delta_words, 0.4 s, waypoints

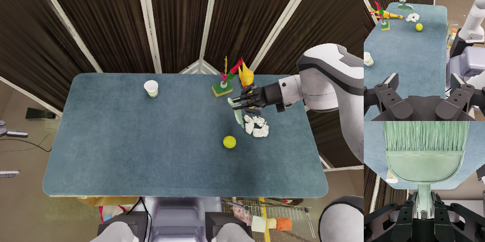R 228 585 307, -83 56 -1, 1 0 -100, 21. L -392 410 74, 71 70 9, 13 0 -99, 85. Camera 849, 1 93 37, 100 -1 0

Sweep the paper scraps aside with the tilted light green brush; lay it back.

R up 1 tipaway 0 close 21 L right 0 tipaway 0
